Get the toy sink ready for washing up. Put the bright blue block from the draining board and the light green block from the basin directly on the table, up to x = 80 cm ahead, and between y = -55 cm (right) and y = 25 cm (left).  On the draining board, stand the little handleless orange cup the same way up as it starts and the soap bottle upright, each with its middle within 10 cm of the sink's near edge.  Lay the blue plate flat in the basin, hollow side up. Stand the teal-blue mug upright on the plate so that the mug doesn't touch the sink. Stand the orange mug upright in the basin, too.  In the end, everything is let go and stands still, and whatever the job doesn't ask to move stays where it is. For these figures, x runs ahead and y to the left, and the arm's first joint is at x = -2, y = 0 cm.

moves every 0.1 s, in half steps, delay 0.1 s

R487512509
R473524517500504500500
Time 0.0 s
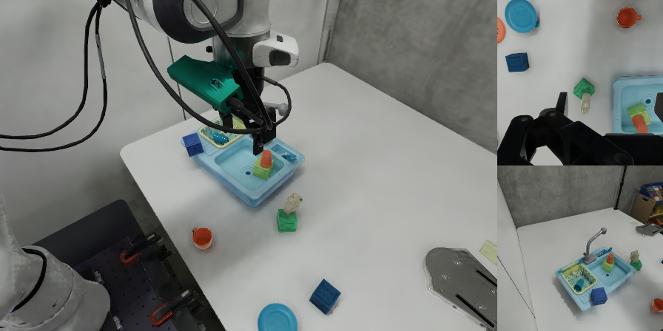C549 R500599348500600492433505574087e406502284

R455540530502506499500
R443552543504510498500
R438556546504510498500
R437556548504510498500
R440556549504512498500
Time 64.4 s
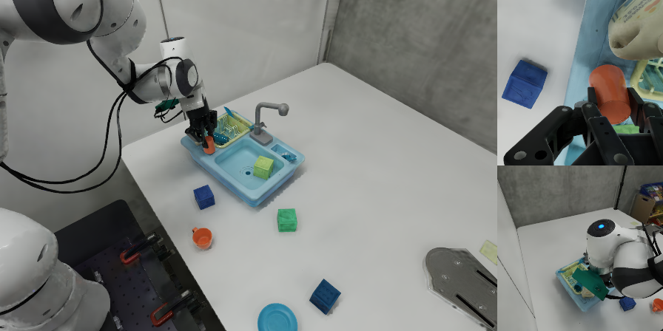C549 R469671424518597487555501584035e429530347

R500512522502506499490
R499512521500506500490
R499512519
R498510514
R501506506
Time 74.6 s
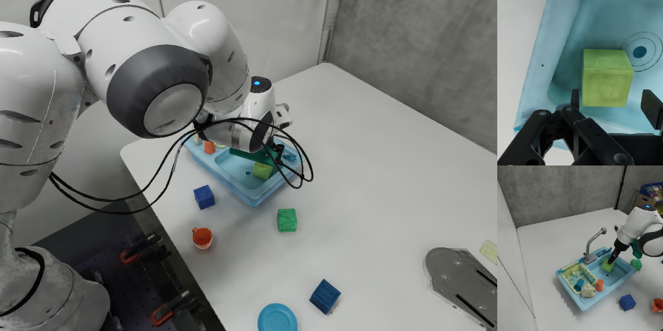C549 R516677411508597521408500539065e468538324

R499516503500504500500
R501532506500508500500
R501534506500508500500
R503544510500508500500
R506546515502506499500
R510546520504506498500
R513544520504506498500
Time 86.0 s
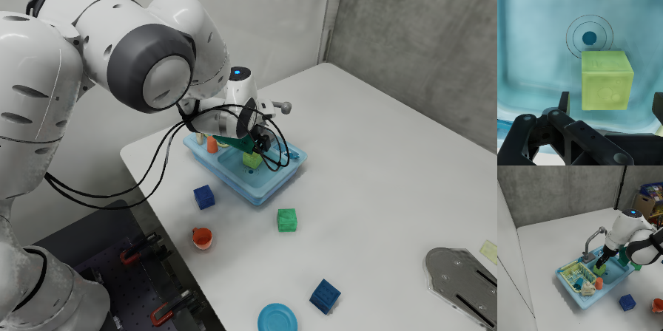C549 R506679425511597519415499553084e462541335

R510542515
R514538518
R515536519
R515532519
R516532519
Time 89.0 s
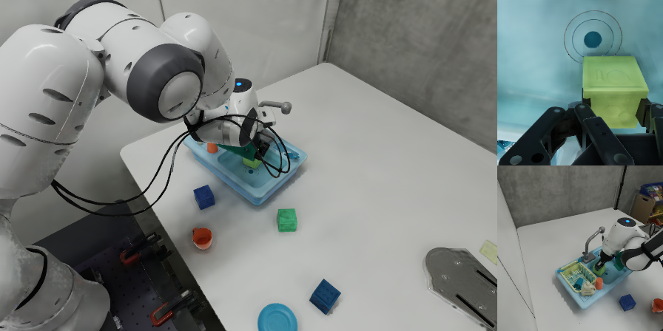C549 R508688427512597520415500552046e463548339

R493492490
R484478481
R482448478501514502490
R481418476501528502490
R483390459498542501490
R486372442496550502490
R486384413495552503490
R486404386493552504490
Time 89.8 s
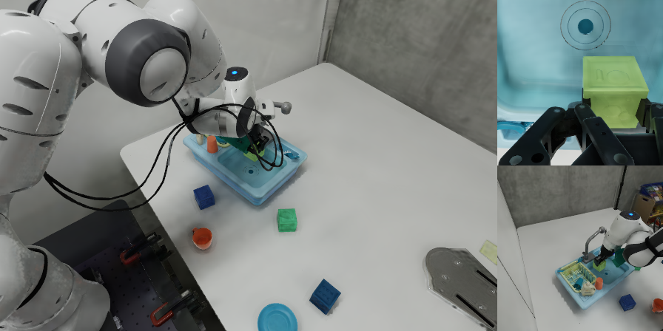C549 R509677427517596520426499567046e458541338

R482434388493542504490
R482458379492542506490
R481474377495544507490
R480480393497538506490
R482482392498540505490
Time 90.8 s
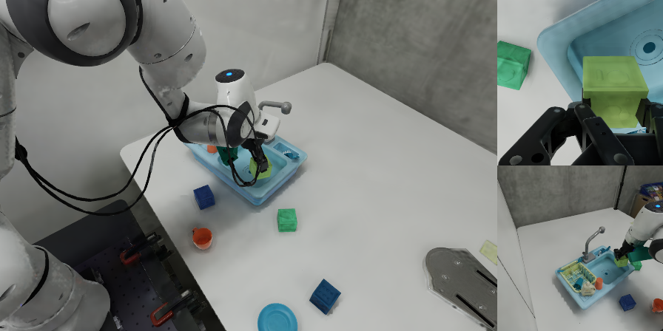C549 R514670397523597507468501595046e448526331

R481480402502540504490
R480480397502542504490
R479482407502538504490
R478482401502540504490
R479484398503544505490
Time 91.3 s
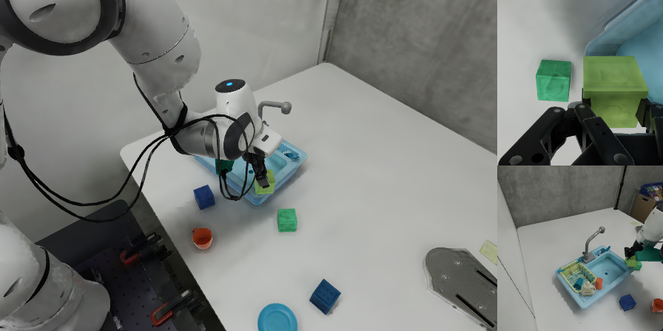C549 R516670382525597501490501600046e446523329

R477484408503538505490
R478484406503540505490
R478484401503542505490
R475484414503538505490
R475486409503540505490
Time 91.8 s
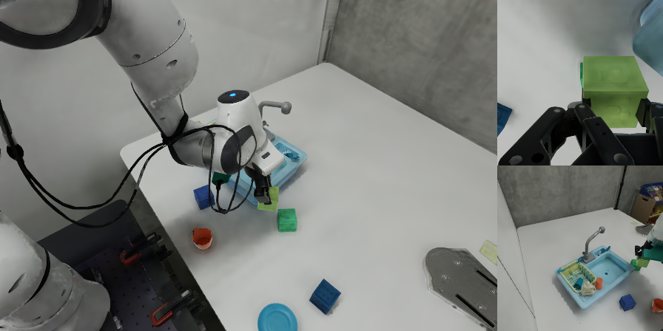C549 R518670366525597495514501599046e444520327

R475486405505544504490
R474488415505538504490
R474492410505540504490
R472496407505544506490
R472496420505538506490
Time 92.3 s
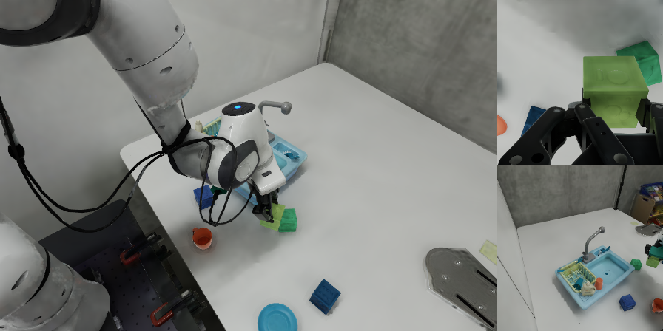C549 R520670351524597490537501593046e444519325

R472516424505540506490
R471534427505544504490
R473538440505538504490
R475562452503540505490
R477578465503544505490
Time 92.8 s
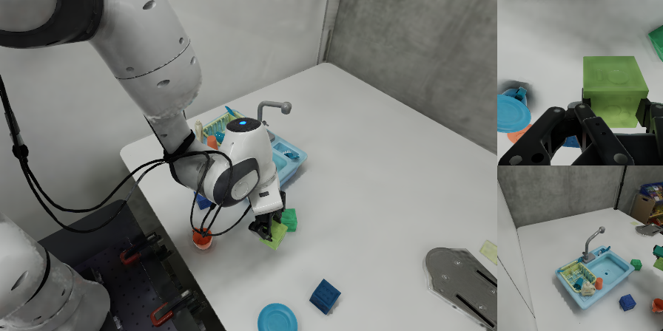C549 R520674340521597486557499582046e446521326

R480574474503538505490
R484576486502536504490
R486570491502534504490
R487562496502532504490
R487548496505524504490
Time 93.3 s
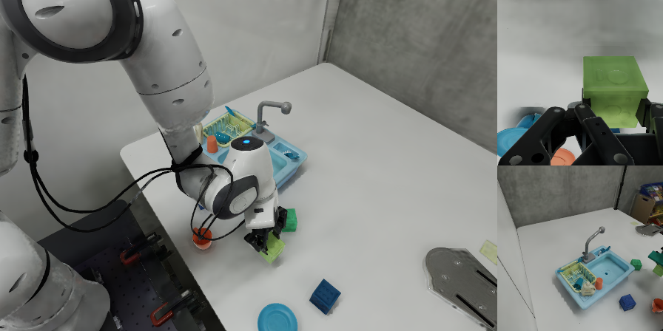C549 R519686336518597482573499568046e451529333

R487540496505518504490
R487534493505514504490
R485528492503512505490
R485524492503512505490
R484524495505510504490
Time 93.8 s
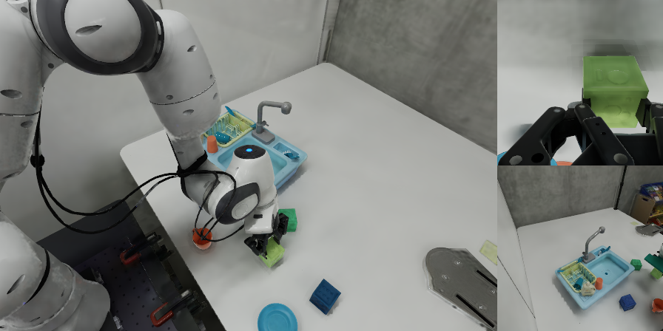C549 R520693336517597480578499563046e454535337

R482524496505508504490
R481524494505508506490
R481520494504508507490
R483512493504508507490
R484506495503506505490
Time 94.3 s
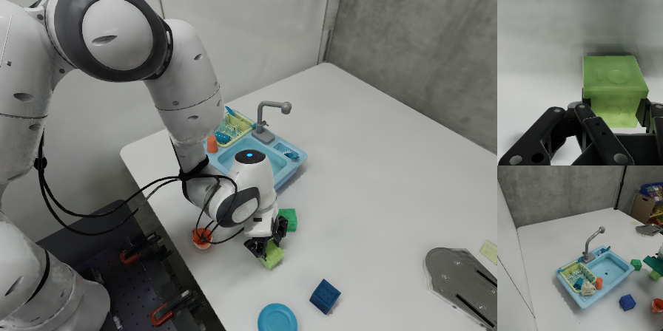C549 R520697336517597480578499562046e456538338

R482502496505506504490
R481502494505506504490
R479502495503506505490
R481500494503506505490
R481500494503504505490
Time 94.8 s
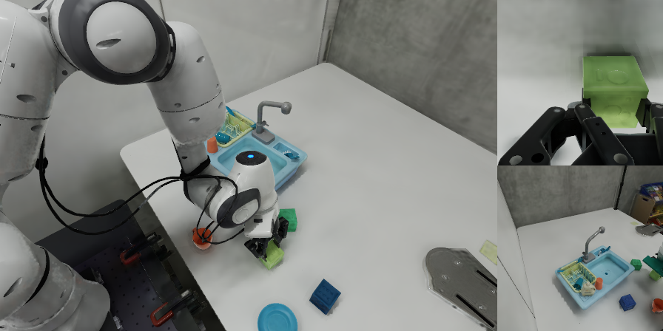C549 R520698336516597481580499561046e457538338

R483498493
R486496494
R486496494
R488496495
R491496496
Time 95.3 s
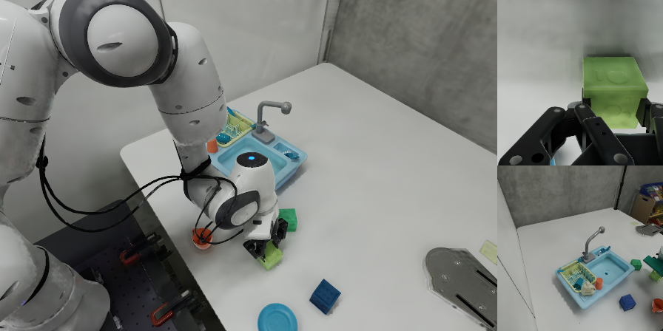C549 R518698336514597482581499559046e457538336

R494498497
R499498498
hold
R505498502
R505498502
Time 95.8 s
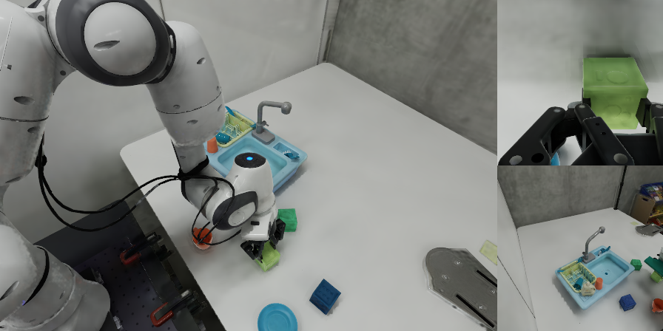C549 R517698335514597482580500559046e457537336

R505498502
R505498502499498498526
R505498502499498498526
R505498502499500498526
R505498502499500498519
R505498502499500498510
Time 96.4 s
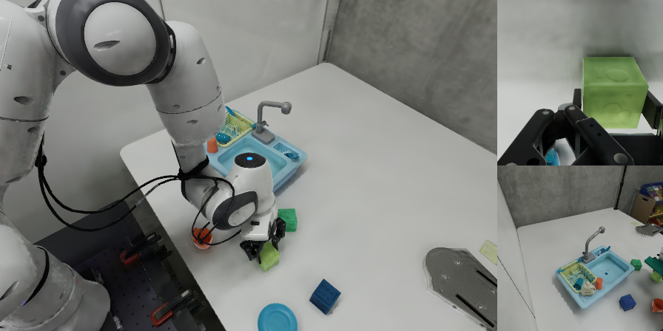C549 R517698335514597482580500560066e457537336

R505498502
R505498502
R505500502
hold
hold
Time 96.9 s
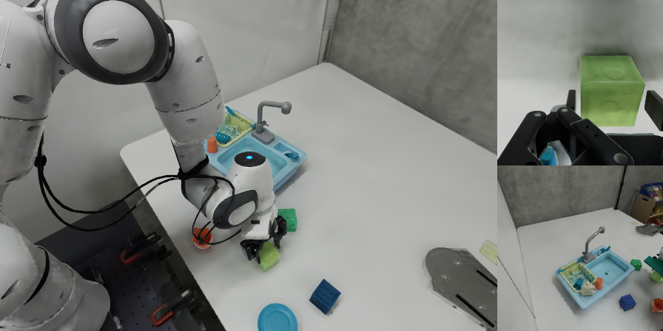C549 R517697336514597482580499560072e456537337

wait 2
R496484502
R494464505
R493442504490496512500
R488424504480492522500
R497420490473486530500
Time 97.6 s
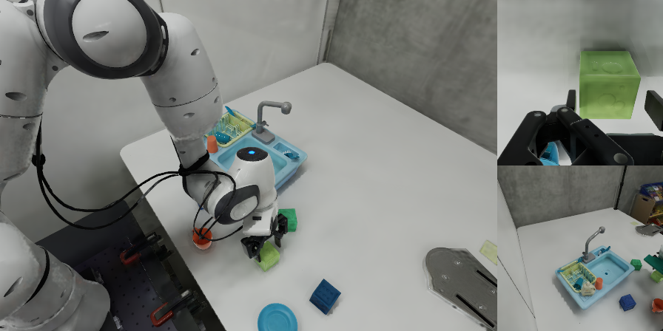C549 R517694336512597478580504560072e455534336

R509422477470482534500
R522448455469480536489
R530474437468480537489
R536500427468480539483
R543518421467480540492
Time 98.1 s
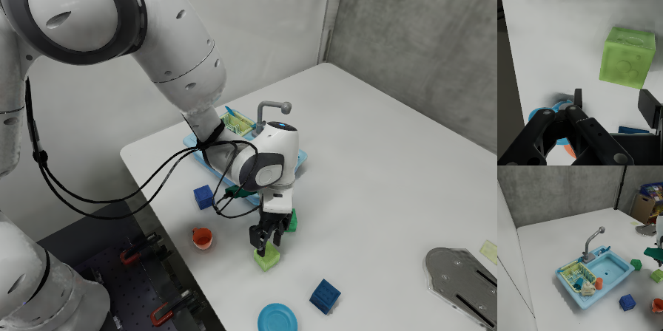C549 R517681331492592461571533562059e452530333

R548530423468480542485
R548538428468480543492
R548540432470482543484
R546540438472482542489
R540538452478486532492
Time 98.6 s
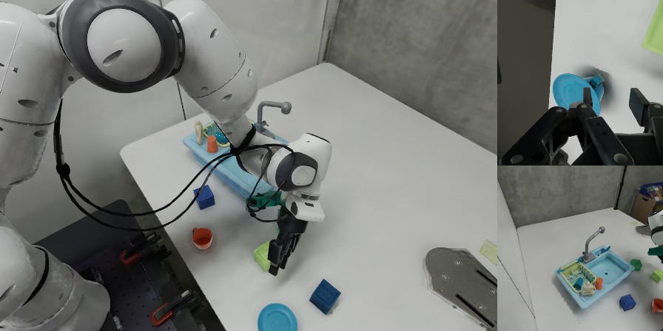C549 R522681317473577443552562559040e461540335

R538536460483488527491
R533532465485488523492
R531526468487490523494
R530524471490490519500
R528524472490492516500
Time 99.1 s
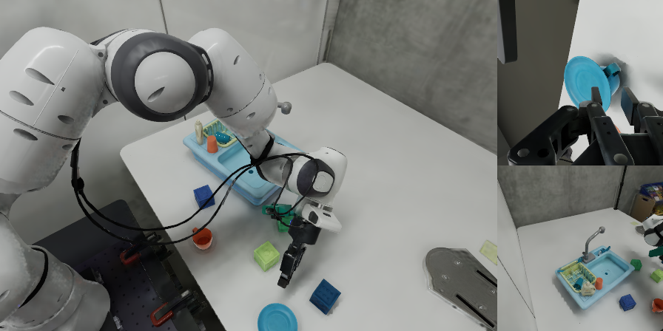C549 R525684310464566434538575554027e468552337

R523524479493494513500
R520528483493494513500
R519530484493494513500
R519532481493492513500
R518532482495492512500
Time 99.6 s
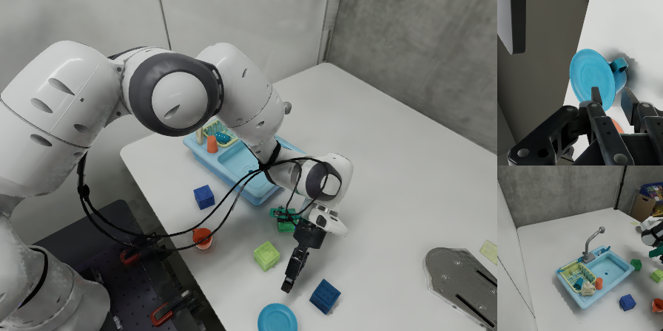C549 R527684307460559430531580551027e471558337

R517530485496494509500
R516526487498496505500
R515522490
R513518491
R511518492
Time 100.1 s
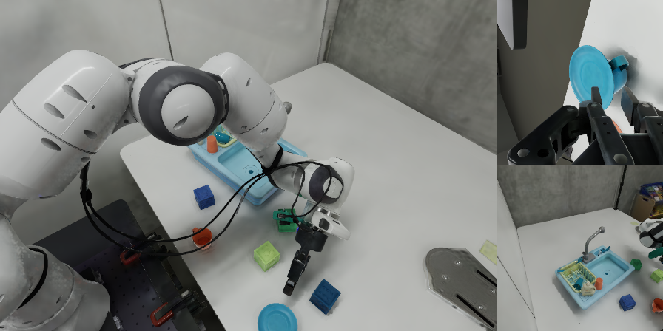C549 R528686306459557429528582549027e472563337

R510518493
R507516492
R506512495
R505508497
hold
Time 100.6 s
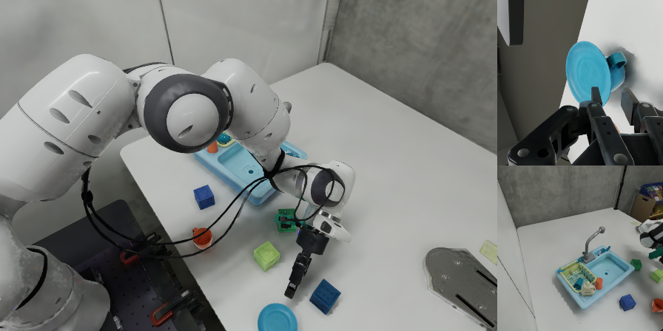C549 R529688305459556428526583550027e474564336

hold
hold
R498496501
R497496499
R497496499
R497496499
R497496499
R497496499
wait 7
R494506489
R491514478498500496500
R490520472
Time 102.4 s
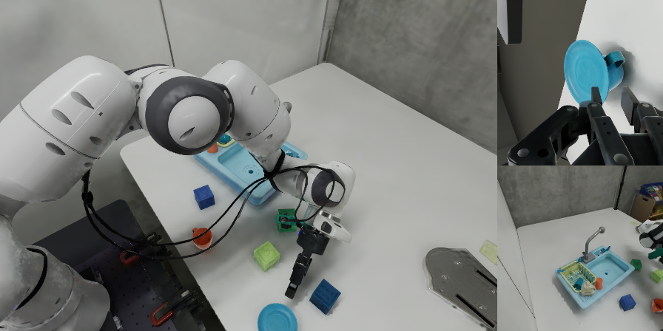C549 R529689305459556428526583550027e474565335

R491524471
R497522481501500493500
R499522485503500492500
R500522487503500492500
R500522487503500492500
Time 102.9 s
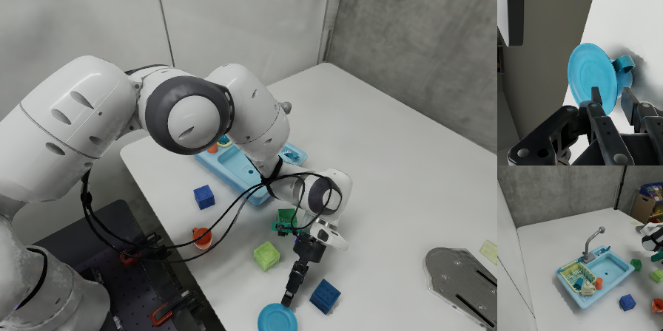C549 R526691301458555428525584549027e474565335

R502518490503500492500
R502518490503500492500
R501518488503500492500
R501518488501500493500
R503516492501500493500
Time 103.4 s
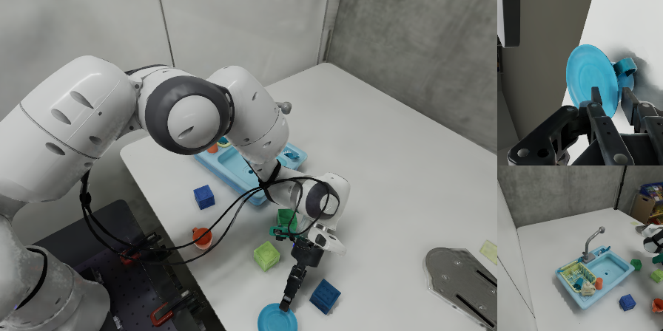C549 R525693299459555428525583549027e474565335

R506514495503502492500
R508512498503502492500
R508512498503502492500
R509512500503502492500
R507512501503502492500
R504510500502500495472
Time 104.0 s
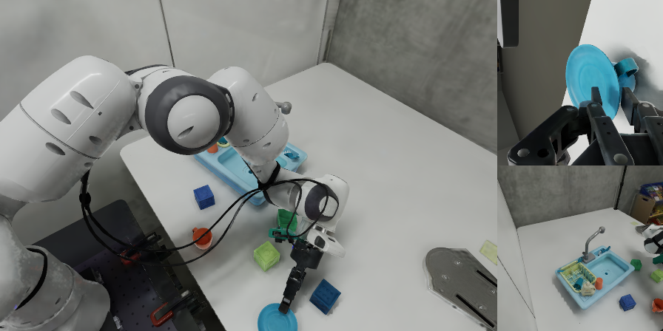C549 R525693298459556428526583549027e474565335

R502506499503500496472
R502504499502500499475
R500500500500500500485
R500498500500502500495
R501500502500500500495
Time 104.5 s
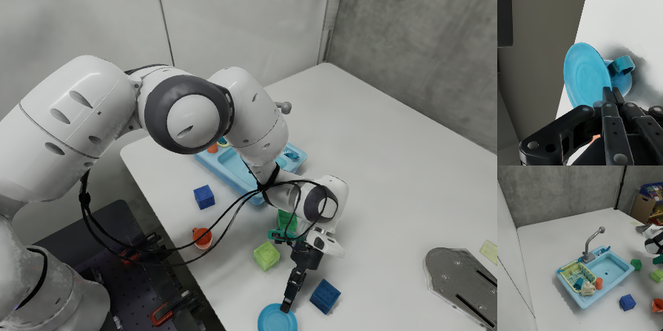C549 R525694298460557428528582550004e474564335

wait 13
R496490497
R495478494
R494462492
R492446489502498499496
R489428517504488498496
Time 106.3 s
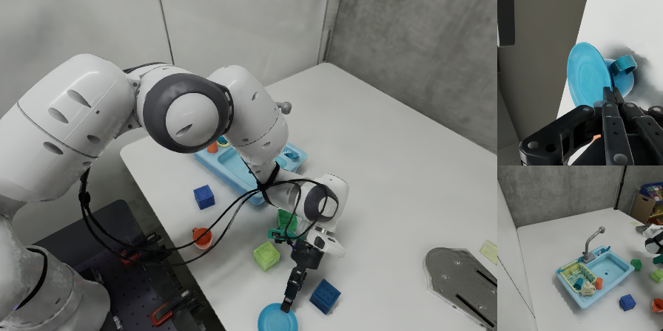C549 R526693298461557428528582550003e473563335

R485416544507478496497
R481422571508472498497
R473432586508470498497
R469444588509472500497
R475460560506478499497
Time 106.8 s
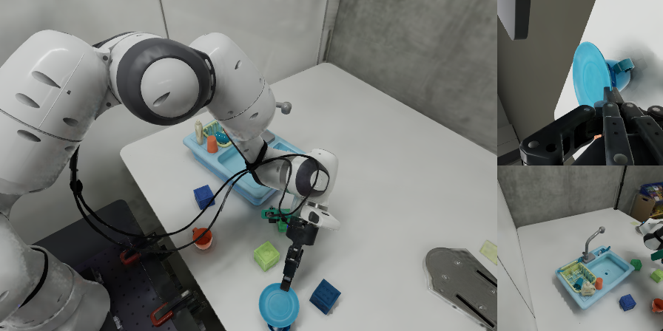C549 R525682309471560426523580556003e467552337

R479464554506478499497
R483464554508478498497
R481462564508476498497
R482464552506480499497
R482462557506480499497
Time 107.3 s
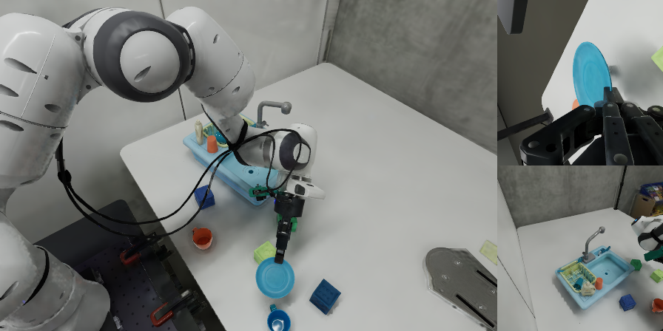C549 R522678324482564425516577562003e460546341

R482460561506478499497
R482460570508476498497
R484464556506480499497
R483464558507478501497
R484464560507476501497
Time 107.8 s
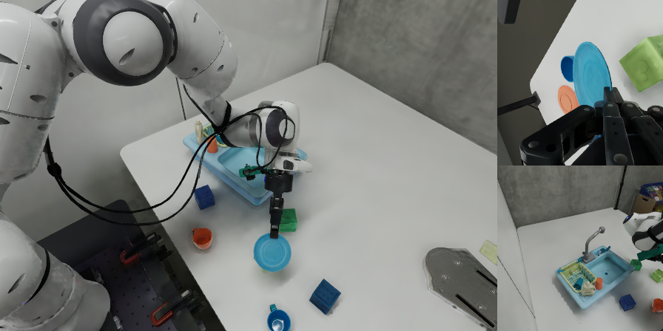C549 R520673338492567427509574567003e454541343

R483462567507474501497
R485468553505478502497
R484466556506478503497
R486466559506476503497
R487464570506474503497
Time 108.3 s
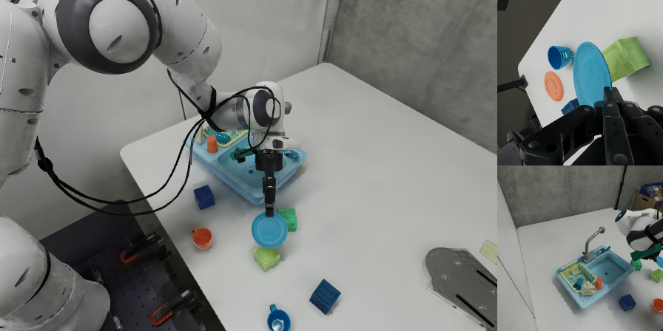C549 R517668352501571429501571571002e449538344

R491468557504478503497
R492468563504476503497
R492466567505474504497
R492464576505472504497
R494468562505478504497
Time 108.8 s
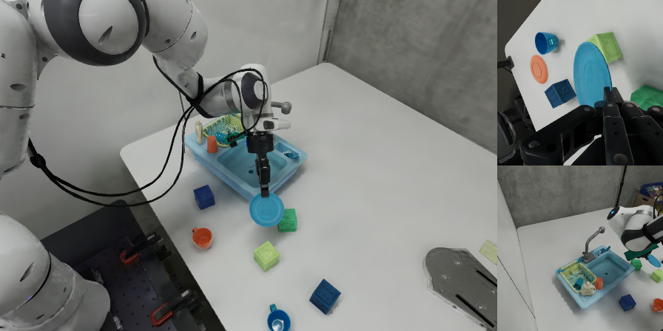C549 R515664366510574433491567573002e445535344

R493468565504478503497
R494466566502476504497
R491464574503474505497
R493470560502478504497
R492468563502476504497
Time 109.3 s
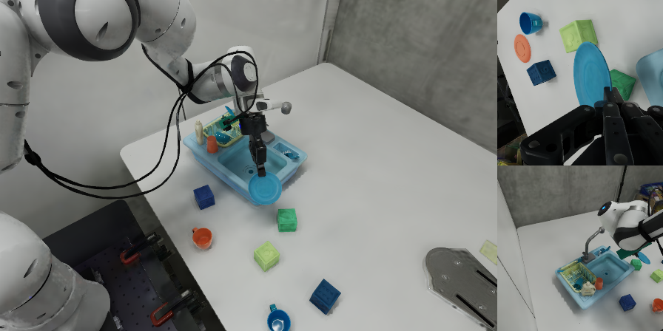C549 R513659381518577439481563575002e442535345

R491466565500476504497
R490464575501474506497
R491468561500478504497
R492468563500476504497
R491470565497476504497
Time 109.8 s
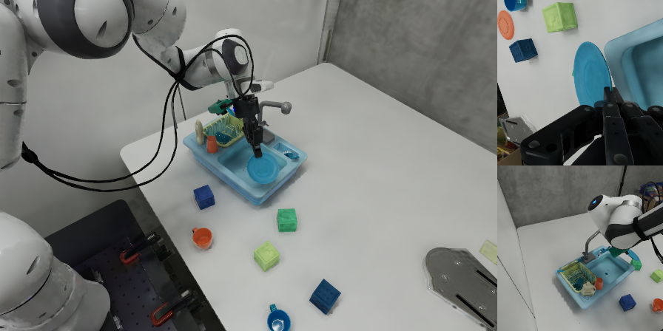C549 R511654395524581446470559575002e439534347

R490468575498474505497
R491474561497478504497
R493498560497476504497
R494524562496474505497
R494542571498472505497
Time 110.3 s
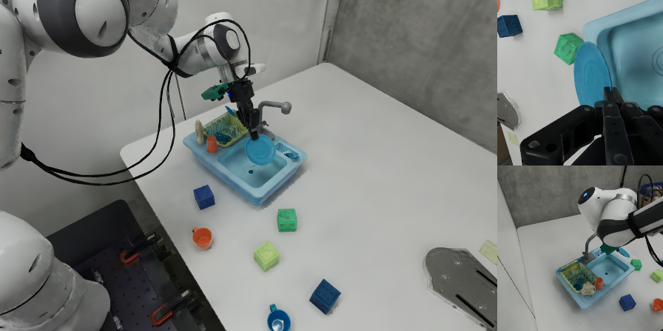C549 R508650409530583453459555573002e438535348

R500570556500470504497
R504588538500470504497
R507594519499472503497
R509578509497478504497
R507566501497480504497
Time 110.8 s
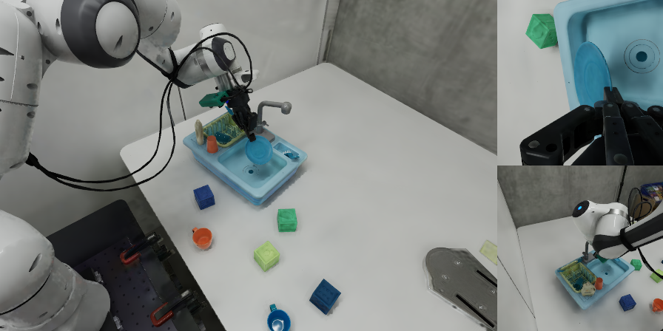C549 R507661417534585460448553567002e439541352

R508552498499482503497
R507544496499484503497
R505538493499484503497
R504534491497486504497
R504528491497488504497
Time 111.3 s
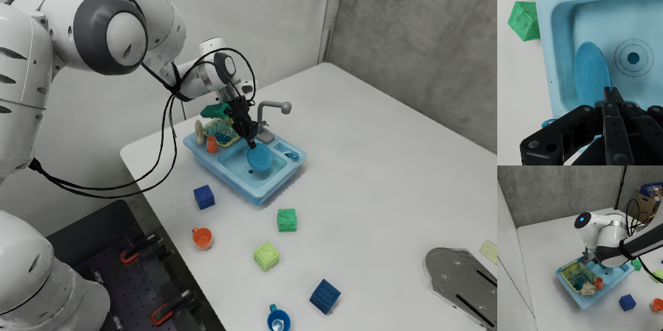C549 R507670418536586463442551564002e440545354

R503526492497490504497
R503526492499488503497
R503528492498488501497
R502528490496488502497
R502524490496490502497
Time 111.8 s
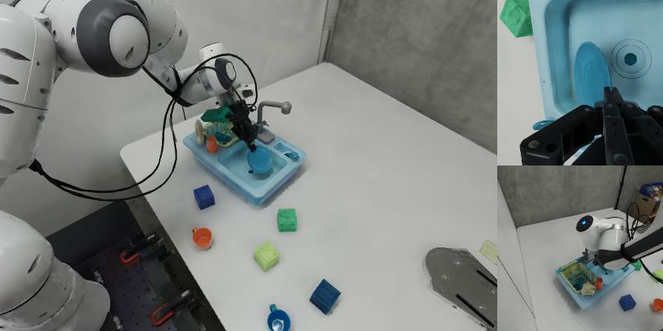C549 R507673419536587465440550562002e440546354

R502518490496492502497
R503512492496494502497
R504510491496494502497
R504510491496494502497
R504510491496494502497
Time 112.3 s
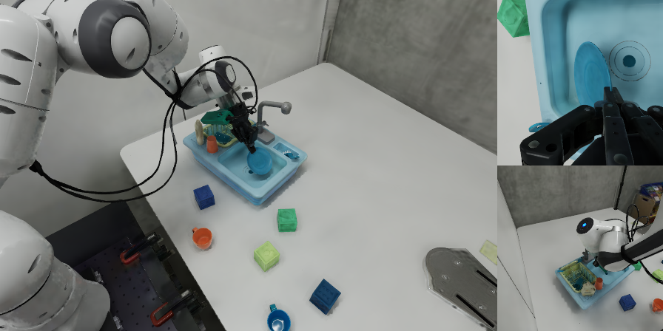C549 R507675418536587466439550562002e441546354

R503508492
R503506494
R503502496
hold
hold
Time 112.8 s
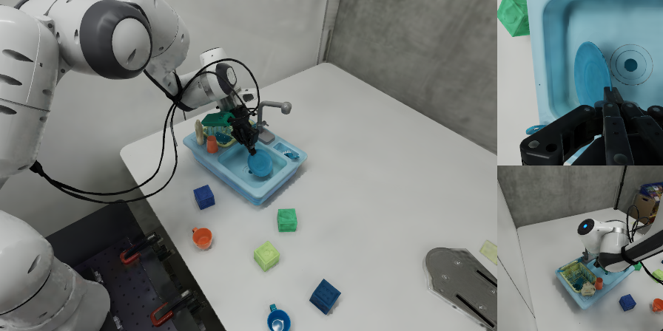C549 R508676417536587465437550559002e441547354

hold
hold
hold
R499512498
R499526498
R501534497
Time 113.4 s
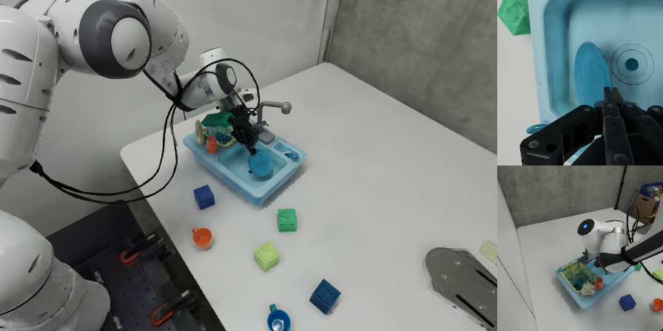C549 R508676417537586465437550559002e441547355

R501538497
R503534501
R504530503
R505520506
R505510509
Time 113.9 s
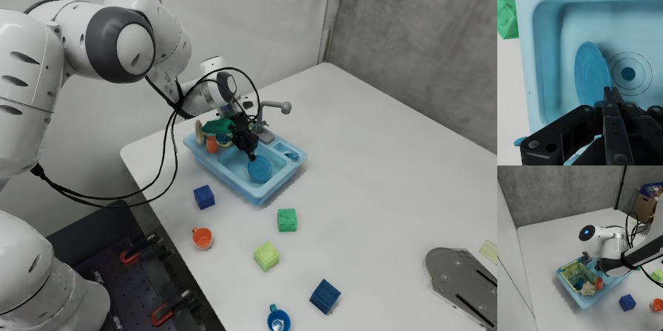C549 R507682416536587465436550558002e441550356

R506504511
R506502511
R506502511503502496519
R507502510503502496519
R506502508501502497518
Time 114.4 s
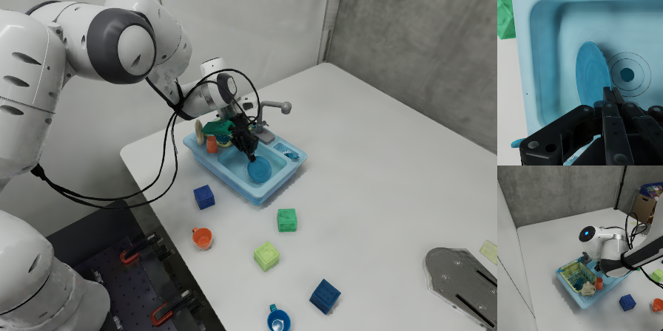C549 R507683416536587466436550558008e441550356

R505502504501502497508
R504502503
hold
hold
hold
